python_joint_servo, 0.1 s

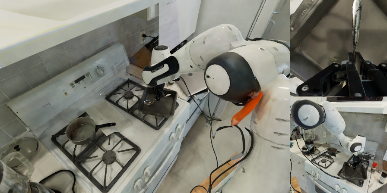R joints -10 23 1 -113 -1 136 -93, 605 -97 83, 0 -1 -100, -100 8 0, 6. Camera 75 339 786, 59 -38 -71, -55 -83 -1
arm.servo_j([-0.176, 0.393, 0.020, -1.974, -0.014, 2.375, -1.619])
arm.gripper.move(0.006)

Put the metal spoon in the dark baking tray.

arm.servo_j([-0.187, 0.411, 0.032, -2.007, -0.004, 2.423, -1.664])
arm.gripper.move(0.000)
